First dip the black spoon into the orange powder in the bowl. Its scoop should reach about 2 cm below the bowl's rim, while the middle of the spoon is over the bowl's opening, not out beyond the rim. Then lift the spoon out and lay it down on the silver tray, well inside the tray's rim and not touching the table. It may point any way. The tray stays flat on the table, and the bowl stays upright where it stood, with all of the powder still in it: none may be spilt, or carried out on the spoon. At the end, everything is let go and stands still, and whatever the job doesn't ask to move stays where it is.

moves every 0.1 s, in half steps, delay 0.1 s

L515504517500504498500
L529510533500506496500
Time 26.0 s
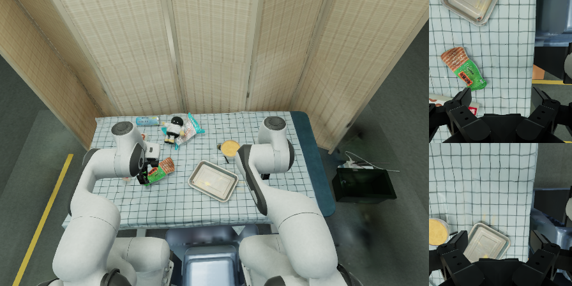C557 R549738369502600502505502400085e554656248 L426741364501600500504500400085e428656246

L547518554501510494500
L560526572499514490500
L561530576497514490500
L563534582495514490500
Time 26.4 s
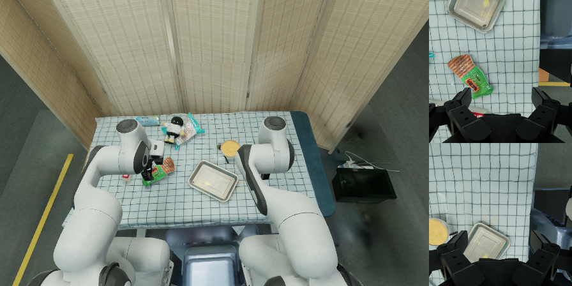C557 R549738369502600502505502400085e554656248 L432742370503600502500502400085e427654251

L563534584495516490500
L564534588495516490500
L564536588495516490500
L566538590495516490500
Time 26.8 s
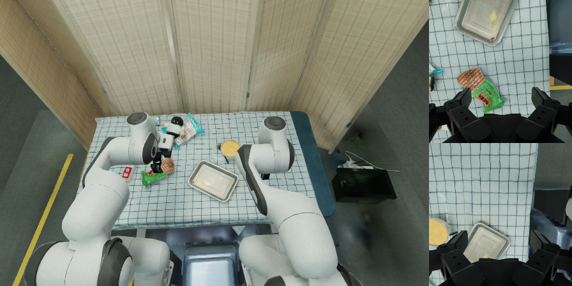C557 R549738369502600502505502400085e554656248 L441746380508600501493502400085e426650264

L566540590495518488500
L566540590495518488500
L564542590495518488500
L564542590497516488500
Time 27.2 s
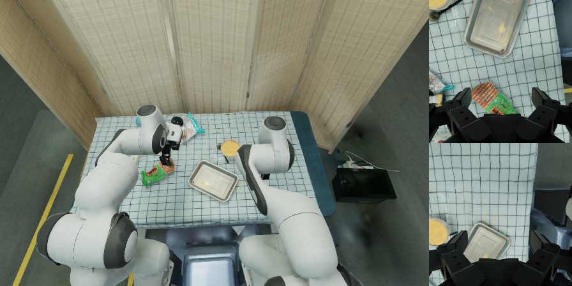C557 R549738369502600502505502400085e554656248 L450750391512599499485501401085e428648279

L564544590497516490500
L566546590497516490500
L566546590497518488500
L566548590495518488500
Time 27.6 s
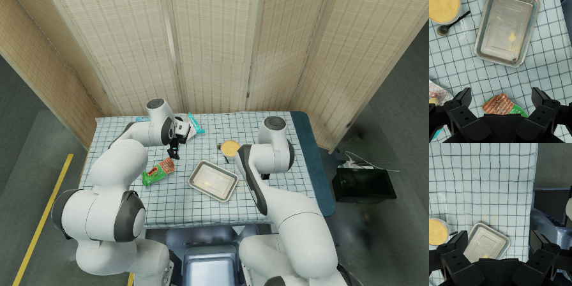C557 R549738369502600502505502400085e554656248 L458755402516599497478500402085e430649294

L566550590495516488500
L566552588495516488500
L567554586495516488500
L567556586495518488500
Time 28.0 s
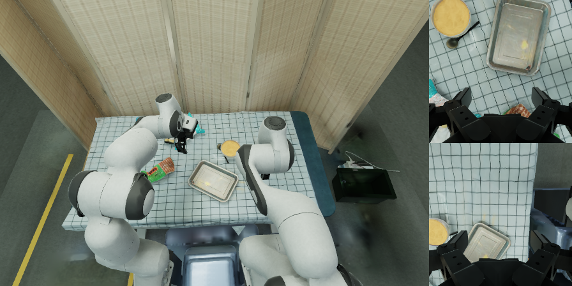C557 R549738369502600502505502400085e554656248 L467760413521598494471500404085e433653308

L567556584495518488500
L565558582495518488500
L565560580493516487500
L565560578493516487500
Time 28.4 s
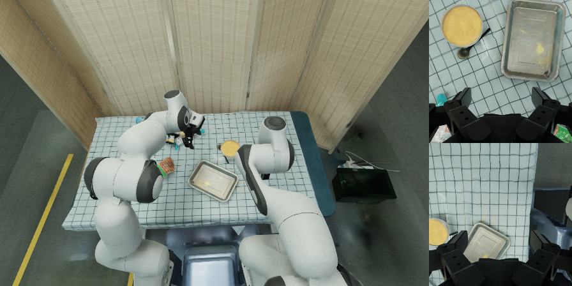C557 R549738369502600502505502400085e554656248 L475768423524597492464501407085e436659321

L566562574491518487500
L566564572491518487500
L566566570491518487500
L564572566491518487500
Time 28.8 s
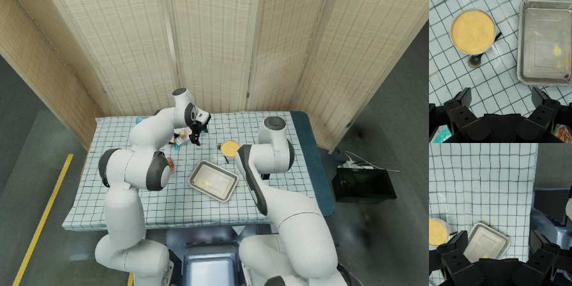C557 R549738369502600502505502400085e554656248 L483776433527595488457501410085e439668334

L563576562491518487500
L557572555491516487500
L546558546493514489500
L539552538493512491500
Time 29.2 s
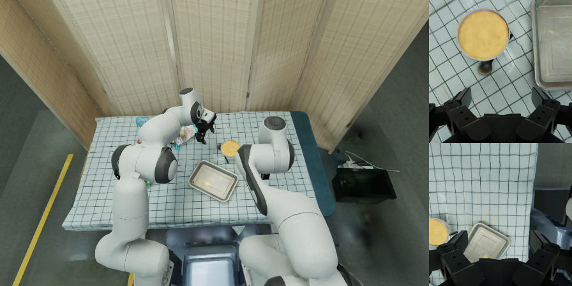C557 R549738369502600502505502400085e554656248 L491785440530594484451500413085e441679344

L534544529495510491500
L530538523495510491500
L527534516495508493500
L523530514495508493500
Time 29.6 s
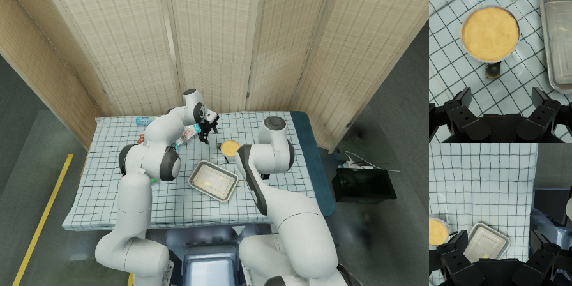C557 R549738369502600502505502400085e554656248 L495791444531593481448500415085e443687349

L519526512495508493500
L517524512497508494500
L515524509497506494500
L515524509496506496500
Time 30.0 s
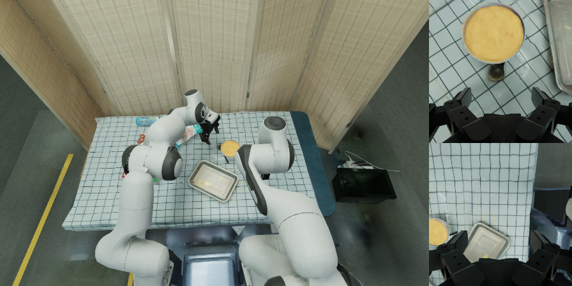C557 R549738369502600502505502400085e554656248 L497795445532593480446500416085e444691352

L516522505496506496500
L514516505496506496500
L510512503496506496500
L508508503496504496500
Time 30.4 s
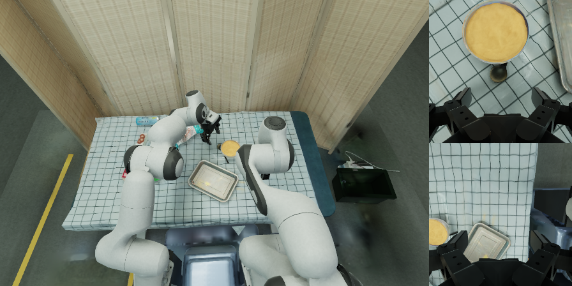C557 R549738369502600502505502400085e554656248 L498797446533592479446500416085e444693353

L506506501496504496500
L506506501496504496500
L504506500
L504506500
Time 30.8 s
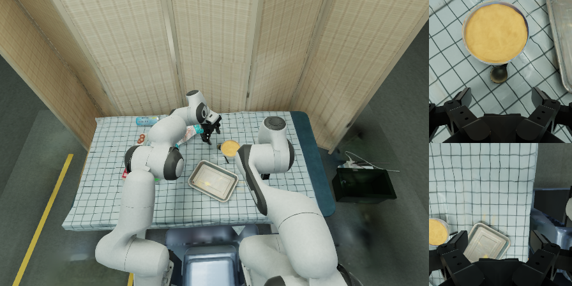C557 R549738369502600502505502400085e554656248 L498797446533592478444500417085e444695353

hold
hold
hold
L498496500
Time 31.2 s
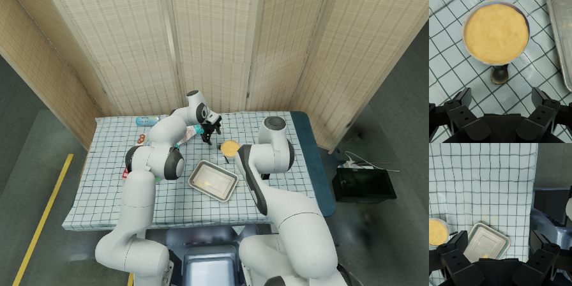C557 R549738369502600502505502400085e554656248 L499798446534591477444500417085e444696354

L498496500
hold
hold
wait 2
L511520491502500504465
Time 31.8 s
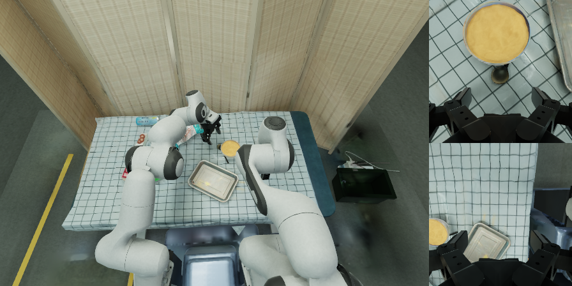C557 R549738369502600502505502400085e554656248 L499798447534591477444500417085e444696354

L521536488502500504465
L528550484503500506468
L527556486505500507477
L525552490507500509486
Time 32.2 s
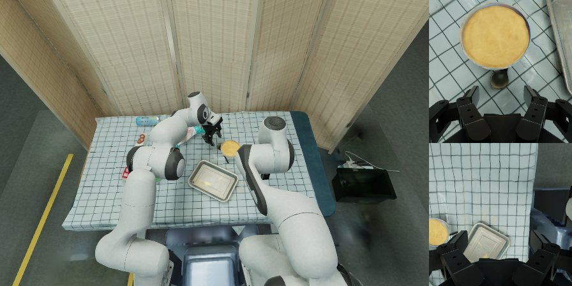C557 R549738369502600502505502400085e554656248 L501801445534591476443499418059e445697354

L514538495507498507500
L506532501505498507500
L500526502505496507500
L500526504505496507500
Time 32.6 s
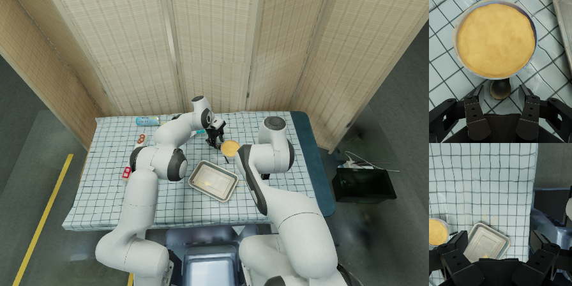C557 R549738369502600502505502400085e554656248 L504806443533591476442499418050e447699355

L502528502505496507500
L504530502505496507500
L506532501507496507500
L504526502507496507500
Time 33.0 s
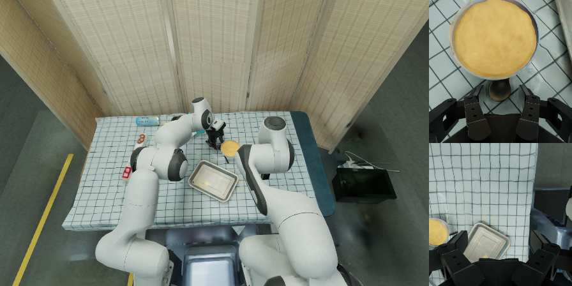C557 R549738369502600502505502400085e554656248 L505808442533591476442499418050e447700355

L502520502505496507500
L500514504505498507500
L498510504505496507500
L497510506505496507500
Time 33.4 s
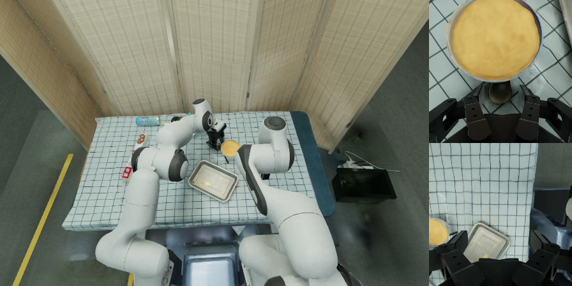C557 R549738369502600502505502400085e554656248 L505810442533591476442499418050e448701355

L497510506505496507500
L498508504505498507500
L496508500503498506500
L496504500
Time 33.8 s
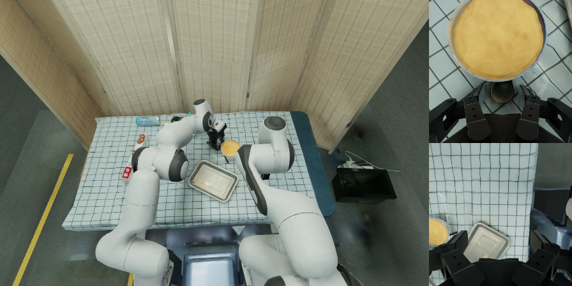C557 R549738369502600502505502400085e554656248 L506811443532592478443500418050e448701355

L494500499
L494498499
L494496499
L496496500
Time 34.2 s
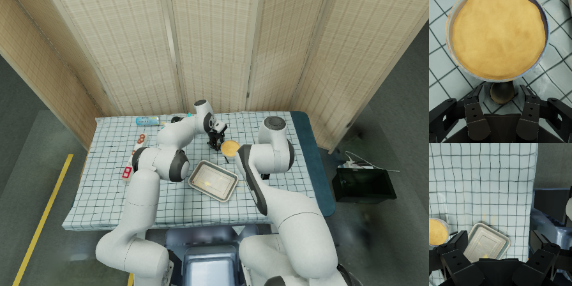C557 R549738369502600502505502400085e554656248 L505812443531593479443500418050e449701355

L498496498
L500496498
L500496498
L500496496
hold
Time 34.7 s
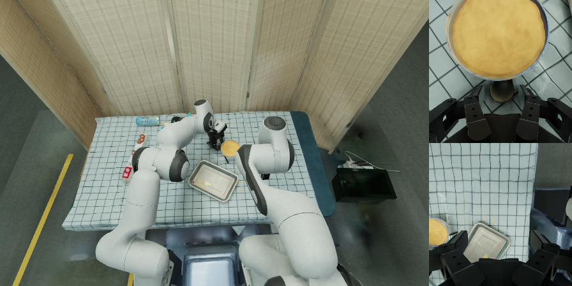C557 R549738369502600502505502400085e554656248 L505811443530593479443500418050e449701355

hold
hold
hold
hold
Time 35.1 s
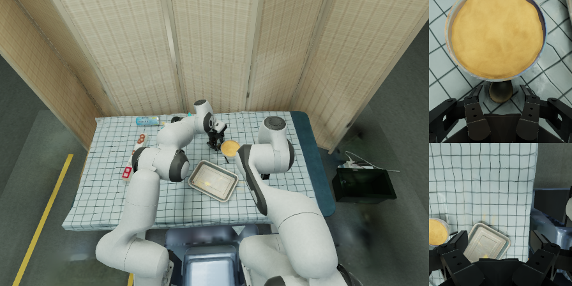C557 R549738369502600502505502400085e554656248 L505811443530593479443500418050e449700355

hold
L500500502500500498460
L500500502500500498460
L500498502500500498460
L500496502500500498462
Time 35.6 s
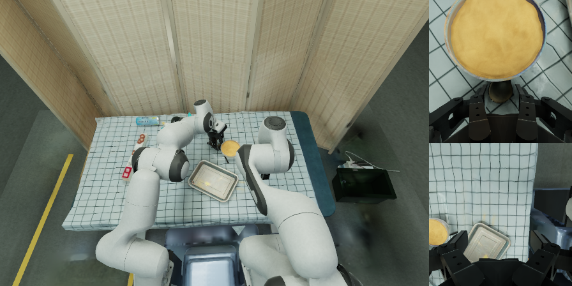C557 R549738369502600502505502400085e554656248 L505811443530593479443500418036e449700355

L488490503500508498467
L473484506500514498467
L457478512500530498467
L444476519498544498490
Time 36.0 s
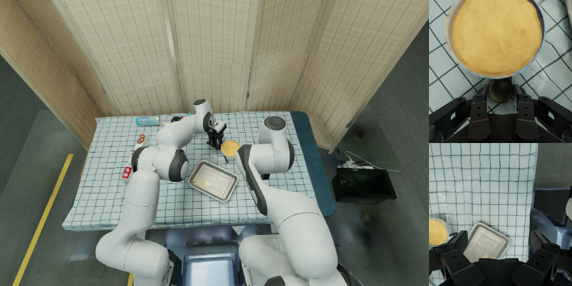C557 R549738369502600502505502400085e554656248 L504810443530593479441500419033e448700355

L441478529496552498490
L444484541496556498490
L451502550498558496490
L457520556498558496490
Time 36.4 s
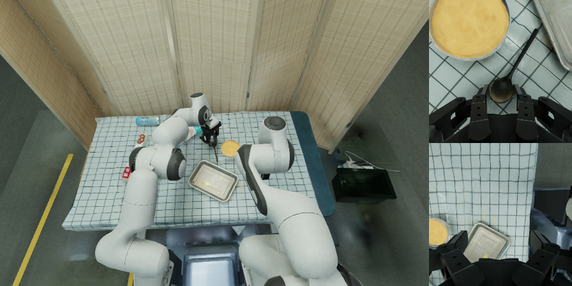C557 R549738369502600502505502400085e554656248 L494805445522593472424499435033e446703356

L467536551498548496490
L474546546499536494490
L485544535499524494490
L494534524501516494490e512648505
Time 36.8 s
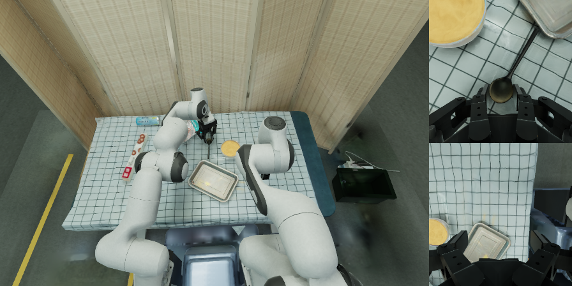C557 R549738369502600502505502400085e554656248 L488807451516593467412498452033e446718360

L501522516500510496517
L501512510502508496517
L501502506500508496517
L500498502500506498511
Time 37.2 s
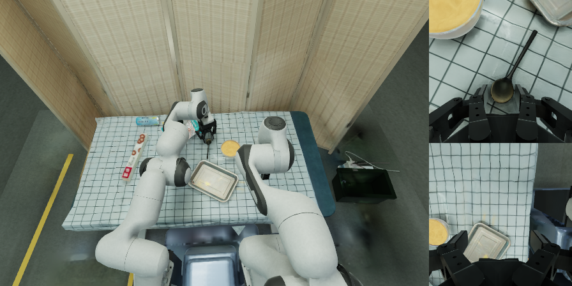C557 R549738369502600502505502400085e554656248 L488810453516593466411499455044e447730361

L501490510506508499500
L497478512514510501500
L497460510526516506500e493336487
L494452503537522509500e493274471
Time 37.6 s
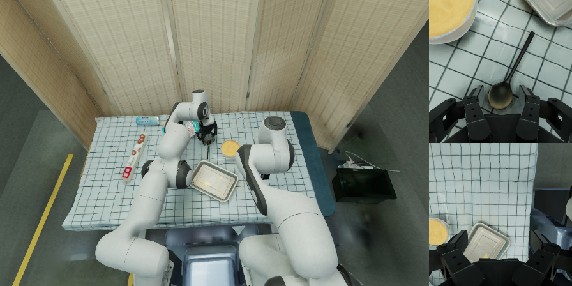C557 R549738369502600502505502400085e554656248 L489812451514592464409498459050e448733360

L492446495547528512500e492228455
L484444476555534515500e489200439
L478438452559540517500e489194421
L471452415557544519500e488208405
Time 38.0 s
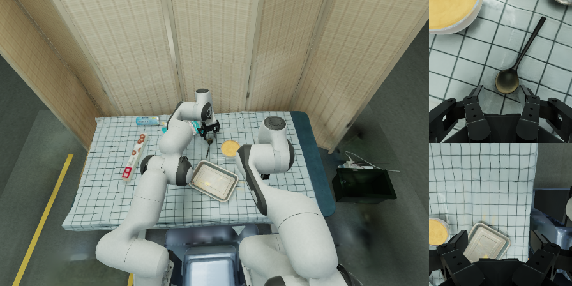C557 R549738369502600502505502400085e554656248 L491808460510598481406503465050e450721359

L464494368550546523500e489234395
L459536352534540521495e488286407
L457558350522532518495e489332419
L457562354511526513500e488370433
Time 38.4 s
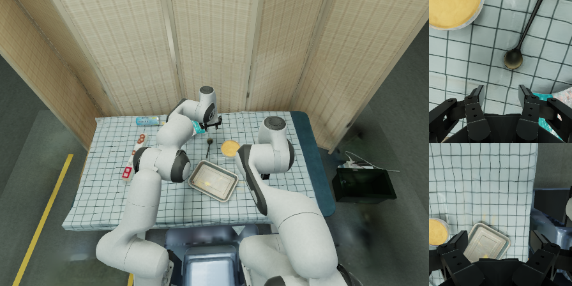C557 R549738369502600502505502400085e554656248 L493797463504600505403505477047e450699354

L458556364499516510500
L461538394509518507500
L475502442532522505500
L485484465542528502496
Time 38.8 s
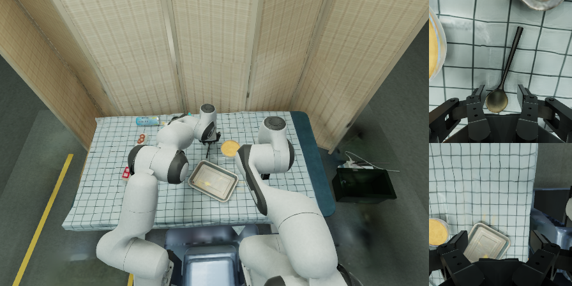C557 R549738369502600502505502400085e554656248 L489810447498600507401499487046e450688348

L493476467542528500500
L497474472536522497500
L496478478528516497495
L497480484524510496495
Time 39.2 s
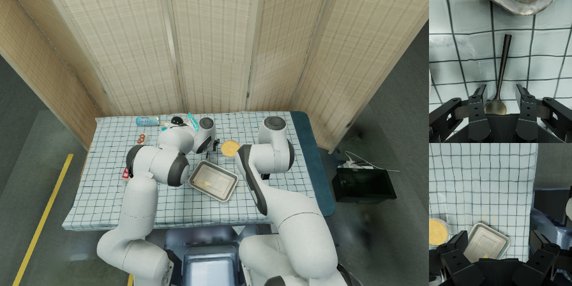C557 R549738369502600502505502400085e554656248 L487812444499597524400499501041e451683344

L499482488522508496500
L497490488520506496500
L497494486516504495500
L497494486510502495500
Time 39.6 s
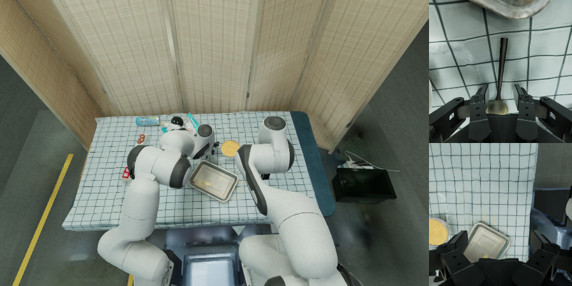C557 R549738369502600502505502400085e554656248 L488812443501594534400499508036e453682343

L497494486506500497500
L497494486
L497494486
L497494486
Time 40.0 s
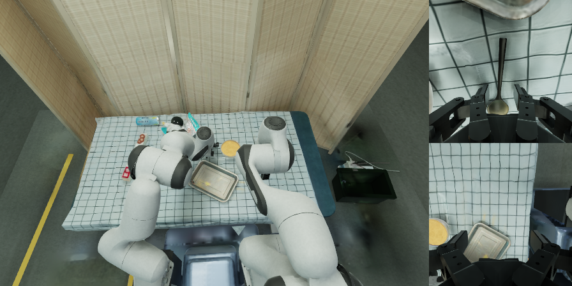C557 R549738369502600502505502400085e554656248 L488812443502593536400499510036e454682342

L497494486
L497494486
L497494490
L501494494
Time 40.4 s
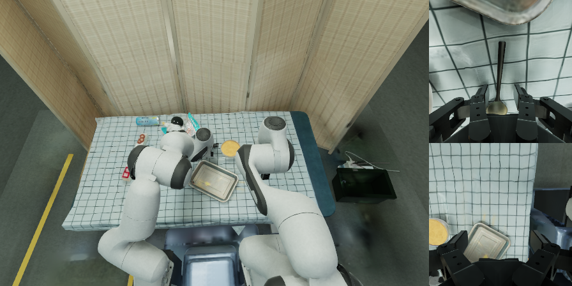C557 R549738369502600502505502400085e554656248 L487812442503593537400499508036e454681342

L502494498
L504494502
L505494507
L505494509
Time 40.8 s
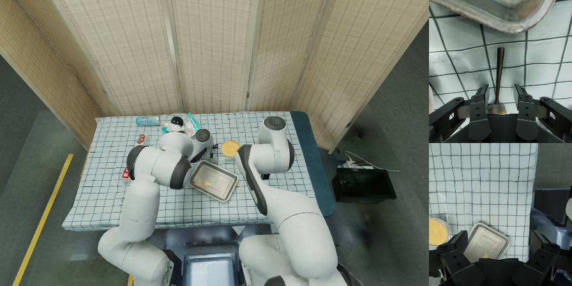C557 R549738369502600502505502400085e554656248 L487812440503593537400500508036e453680341

L503494508
L503494508
L501494510
L501494510
L501496508
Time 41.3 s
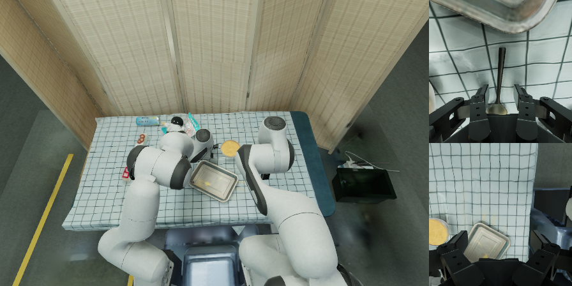C557 R549738369502600502505502400085e554656248 L487811440503593537400500508036e453680341

L501498508
L499500506
L500502504
L500502504
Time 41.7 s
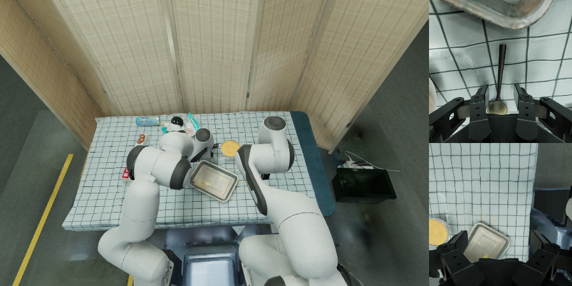C557 R549738369502600502505502400085e554656248 L487811441503593537400500508036e453680341

hold
hold
L500504502
L500504500
L500504500
L500504500
L500504500
L500504500
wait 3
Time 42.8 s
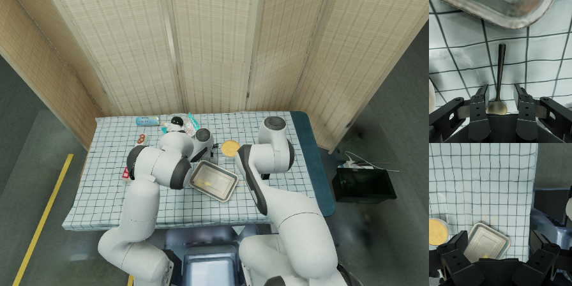C557 R549738369502600502505502400085e554656248 L487811441503593537400500508036e453680341

hold
hold
L500502500500500500464
L500504500500500500464
L500504500500500500467
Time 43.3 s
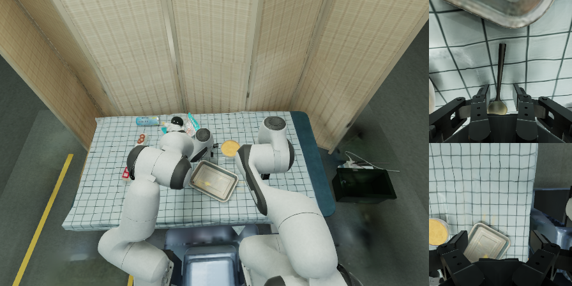C557 R549738369502600502505502400085e554656248 L487811441503593537400500508029e453680341

L500502500500500500476
L500500500500500500485
L500498500500500500493
L502478500496496500493
